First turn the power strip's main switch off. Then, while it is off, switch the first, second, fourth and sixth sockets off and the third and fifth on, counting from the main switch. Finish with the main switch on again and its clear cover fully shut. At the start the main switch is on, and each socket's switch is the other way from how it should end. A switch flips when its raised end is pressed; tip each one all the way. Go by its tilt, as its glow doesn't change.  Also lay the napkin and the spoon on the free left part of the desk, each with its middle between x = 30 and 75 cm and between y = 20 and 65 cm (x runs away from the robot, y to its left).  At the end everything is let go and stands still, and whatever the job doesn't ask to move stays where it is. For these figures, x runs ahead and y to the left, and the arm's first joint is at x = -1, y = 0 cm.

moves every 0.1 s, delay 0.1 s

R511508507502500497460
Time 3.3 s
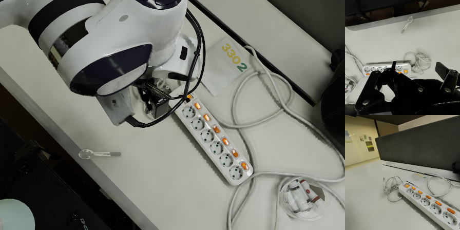C575 R478678309485599496446496584088e395576244

R521516515505499493460
R527521519506499492460
R529528521506498491460
R530531522507498491460
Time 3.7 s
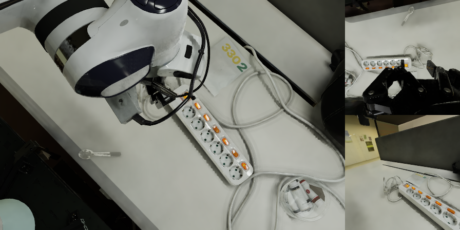C575 R483682312492600500446496584051e397576246

R531532523507498490460
R522524518506498493466
R520526518506498493481
R521527519507498493493
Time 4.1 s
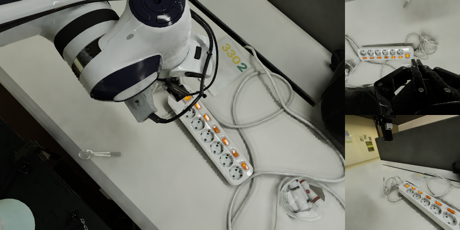C575 R493691318502600505444497583004e403577251

R523531521508498492500
R517526517506498494500
R516530516506499494500
R516533517506499494500
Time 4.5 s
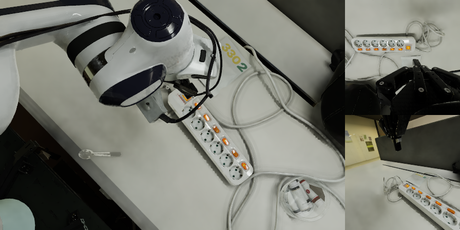C575 R499699323510599511443497582000e408579255

R518537518507498493500
R513531514505498495500
R511535512505499496500
R510537512505499496500
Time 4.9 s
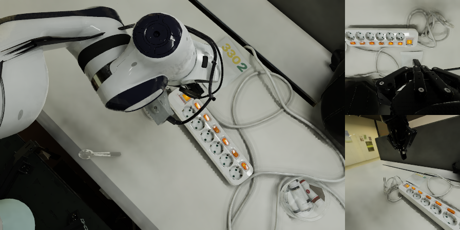C575 R504709327516597516441496581000e414581261

R511541513505499495500
R509534509503499496500
R507537506502499497500
R506539504
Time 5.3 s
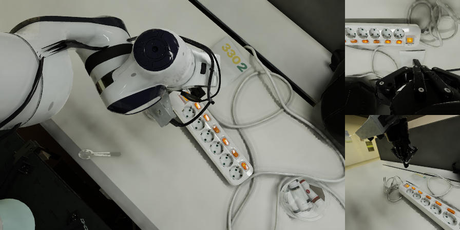C575 R507720330520596519441496580000e421586268

R507540504503500498500
R507534504
R505531503
R504526502
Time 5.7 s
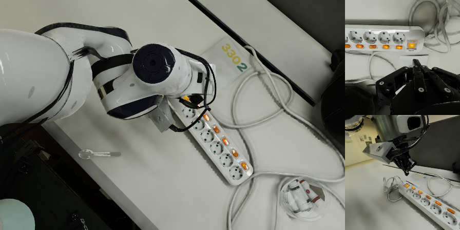C575 R507731330522595521440496580000e428591272

R502522502
R502518502
R502515502
R502512503
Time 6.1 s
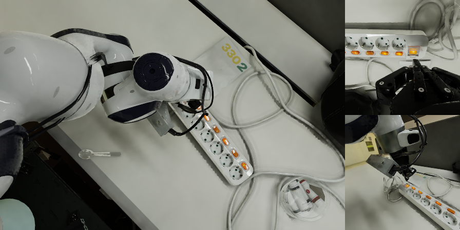C575 R506739330522595521440496580000e432594274

R503510503
R503510503
R503509502
R502510502
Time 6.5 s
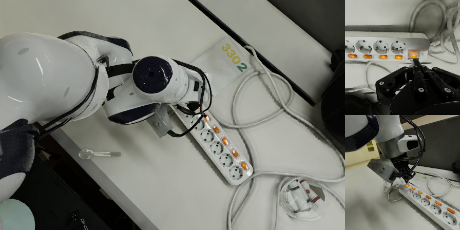C575 R506742330522595521440496580000e435596275

R503507502
R503504502
R504501502
R504500502
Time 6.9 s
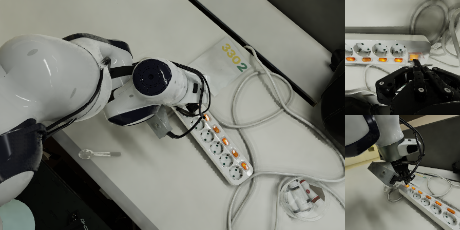C575 R505744329522595521440496580000e436598276

R504499502
R503499502
R503500502
R502500502
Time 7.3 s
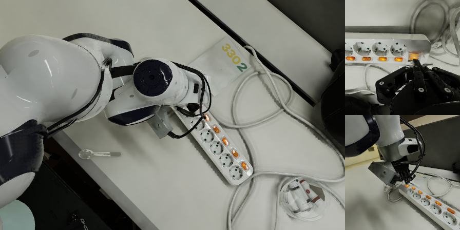C575 R506744330522595522440496580000e436598276

hold
hold
hold
hold
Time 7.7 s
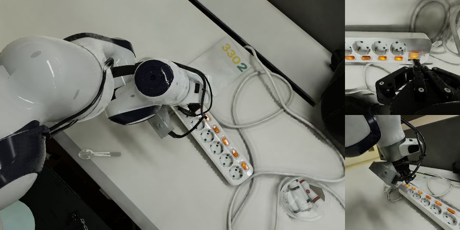C575 R506744330522595522440495580000e437598276

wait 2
R499505499
R498509499
R497514499
R498516500
R498517499
R499516500
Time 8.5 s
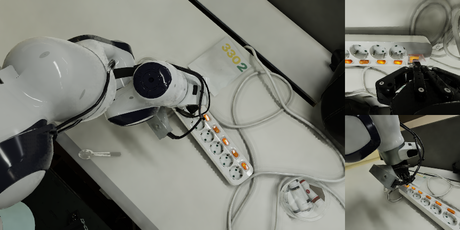C575 R505747330522595522440496580000e438600276

R499515499
R498516498
R497515498
R497515497
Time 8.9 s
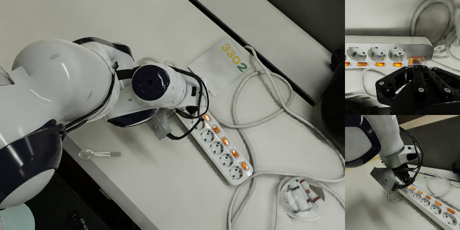C575 R506749330524594523441496580000e440602277

R496515497
R496515497
R499495498
R501475499
R505471497491501505500
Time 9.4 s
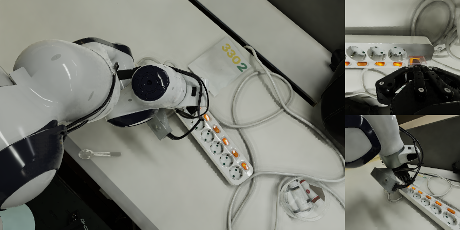C575 R506749331524594523441496580000e439602277

R508468494484502507500
R511471493478502508500
R512476497477502507500
R510485497482502504500
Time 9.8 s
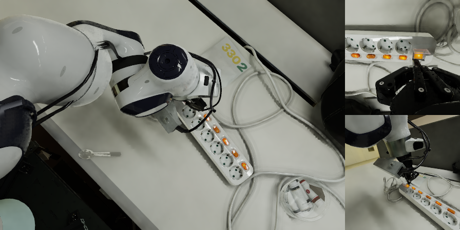C575 R509743329517598510440502580000e432599282

R512496491485502502500
R514503486487502501500
R515507484487502500500
R515506486487502500500
